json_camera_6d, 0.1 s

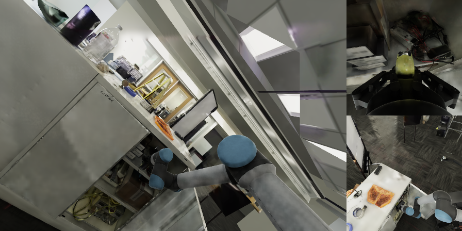R -196 352 795, -56 48 68, 68 73 5, 41. Camera 184, 73 -68 -5
{"arm": {"position": [-0.196, 0.352, 0.795], "rotation": [0.476, -0.489, 0.731, 0.681, 0.731, 0.046], "gripper": 0.041}}

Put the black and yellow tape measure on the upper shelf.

{"arm": {"position": [-0.197, 0.354, 0.801], "rotation": [0.476, -0.488, 0.731, 0.680, 0.732, 0.046], "gripper": 0.002}}
